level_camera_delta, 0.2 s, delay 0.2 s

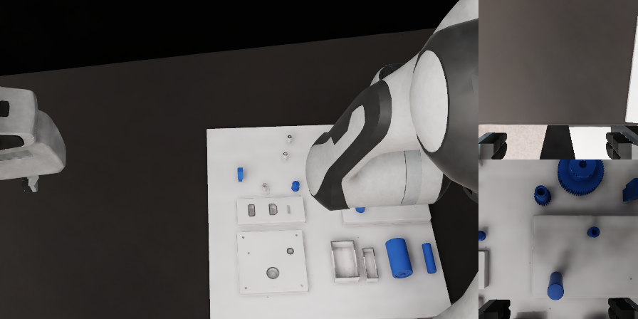R 212 883 528, 0 100 0, 100 0 6, 78. L -304 655 399, 0 100 -2, 99 0 16, 78. Camera 963, 0 83 56, 100 0 0

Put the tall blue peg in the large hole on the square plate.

R499509501500501500500
